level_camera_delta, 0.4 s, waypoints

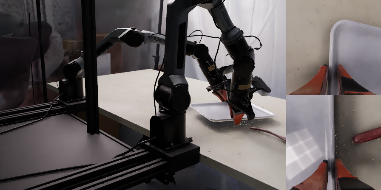R 307 341 1002, 8 91 40, 25 37 -90, 10. L 329 343 1202, 49 85 -20, 28 -37 -89, 11. Camera 377, 0 26 97, 100 0 0

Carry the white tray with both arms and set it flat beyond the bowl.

R504492502501498499490 L502490501500500498489
